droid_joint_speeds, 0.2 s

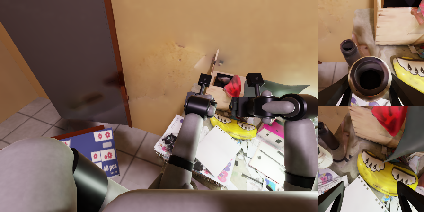R joints 12 19 17 -147 44 86 19, 494 -252 203, 72 1 -70, 1 -100 1, 69. L joints 15 -23 -36 -107 -28 60 1, 572 -120 158, 76 -29 -58, -35 -94 0, 44. Torso joints 702. Base. Camera 64 58 618, 72 0 -70, 1 -100 1

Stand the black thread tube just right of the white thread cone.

[-0.01, -0.10, -0.24, 0.08, -0.43, -0.11, -0.12, 0.22, -0.07, 0.37, -0.07, -0.37, 0.15, 0.20, -0.15, 1.00, 0.000, 0.000, 0.000, 0.01]
